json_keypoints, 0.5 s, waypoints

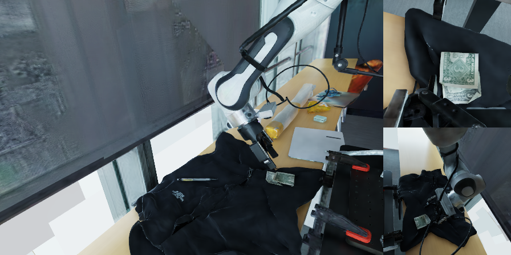R 503 -50 84, -63 -4 -78, -23 96 14, 89. Camera 328 571 511, 58 -70 -41, -79 -61 -9
{"arm": {"points": [578.1, -45.5, 177.7, 515.1, -102.5, 77.1, 490.3, 2.2, 91.9]}}

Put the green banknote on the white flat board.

{"arm": {"points": [540.8, -54.4, 133.5, 477.2, -111.9, 33.6, 453.8, -7.1, 46.7]}}
